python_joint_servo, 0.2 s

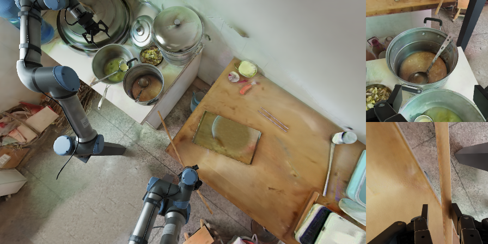R joints -78 -59 -153 -58 90 132, 238 -393 67, 0 1 -100, -85 52 0, 32. L joints -56 -132 -43 -136 62 150, 640 435 278, -21 -72 -67, -96 28 0, 88. Camera 312 -311 1295, 15 9 -99, 51 -86 0
right.servo_j([-1.368, -1.032, -2.666, -1.010, 1.576, 2.307])
right.gripper.move(0.032)
left.servo_j([-0.971, -2.306, -0.751, -2.366, 1.079, 2.622])
left.gripper.move(0.088)

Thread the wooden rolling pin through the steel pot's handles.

right.servo_j([-1.279, -1.065, -2.658, -0.985, 1.576, 2.406])
right.gripper.move(0.000)
